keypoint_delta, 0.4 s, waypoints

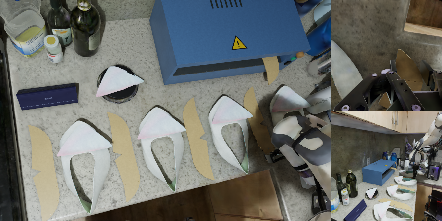R 573 915 146, -4 100 0, -92 -3 -39, 40. Camera 953, 21 94 28, 98 -22 0

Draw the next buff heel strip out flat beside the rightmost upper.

R507520498469498485543502515
